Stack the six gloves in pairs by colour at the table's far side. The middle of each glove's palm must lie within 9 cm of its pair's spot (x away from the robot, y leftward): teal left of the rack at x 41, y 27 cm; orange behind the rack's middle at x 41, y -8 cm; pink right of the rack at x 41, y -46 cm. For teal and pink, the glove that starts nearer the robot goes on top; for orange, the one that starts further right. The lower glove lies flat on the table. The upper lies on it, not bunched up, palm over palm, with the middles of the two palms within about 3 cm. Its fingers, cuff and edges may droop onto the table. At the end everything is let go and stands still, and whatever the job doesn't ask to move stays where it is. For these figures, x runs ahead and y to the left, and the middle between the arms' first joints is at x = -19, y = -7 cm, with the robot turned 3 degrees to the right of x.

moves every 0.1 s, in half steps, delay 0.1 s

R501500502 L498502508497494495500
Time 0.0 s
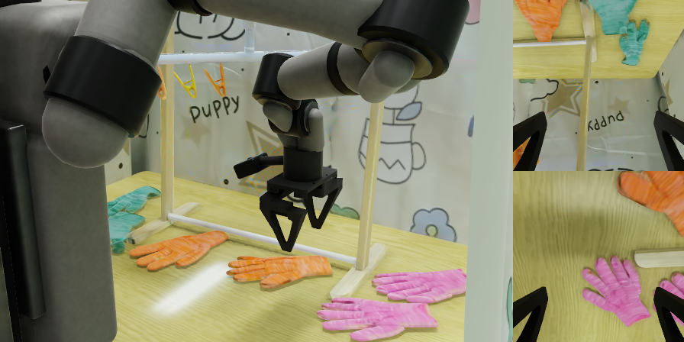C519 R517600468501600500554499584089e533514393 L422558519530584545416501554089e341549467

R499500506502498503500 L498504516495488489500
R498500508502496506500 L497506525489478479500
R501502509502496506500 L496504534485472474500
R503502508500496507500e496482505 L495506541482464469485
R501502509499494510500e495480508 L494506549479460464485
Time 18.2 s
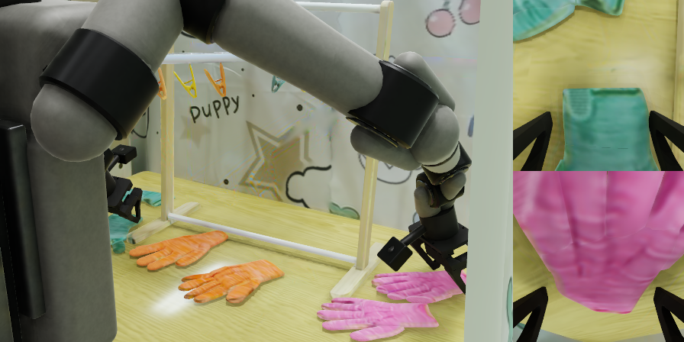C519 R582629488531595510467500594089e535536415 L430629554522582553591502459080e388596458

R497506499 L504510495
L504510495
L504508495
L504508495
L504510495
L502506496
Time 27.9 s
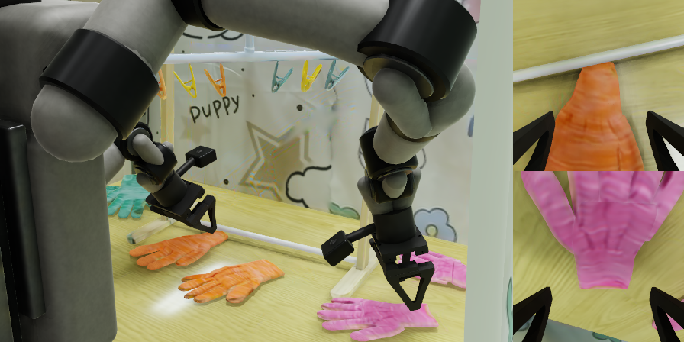C519 R556619460524597500497501600082e534517388 L473620525541580544574499433075e402598449

hold
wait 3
R511506502 L506504510
R522510505 L513508520
R532522506 L522518531502502499500
R528534510 L530524535
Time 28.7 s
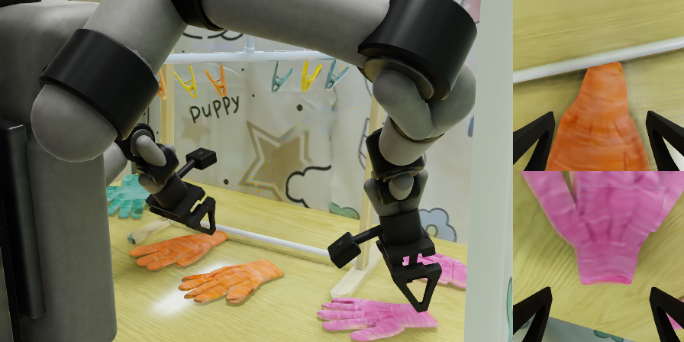C519 R560620460525597499498501600082e534518388 L473622527539580545575501434075e403597450

R512544507 L525532524
R502544503 L519532514
R497530507 L512524504
R499518506 L510516501
R500512504 L510510501
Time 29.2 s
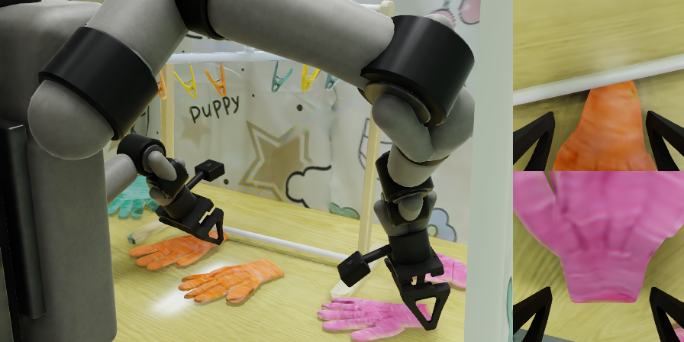C519 R563628460524597499498501600082e535523391 L476629532539580545575502433075e405597453

R501516502 L506516498
R498512501 L506510498
R498506504 L505506497
R500502504 L505506497
L505506497
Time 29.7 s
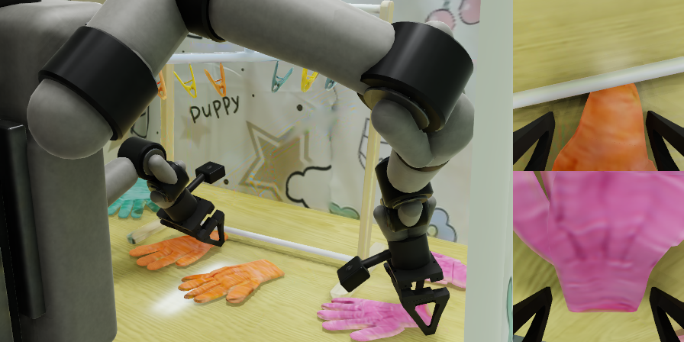C519 R563630461524597499497501600082e535525392 L476630532540579546575501433075e405597452

L505506497
L505506497
L504506495
L505504497
R499504498 L505504497
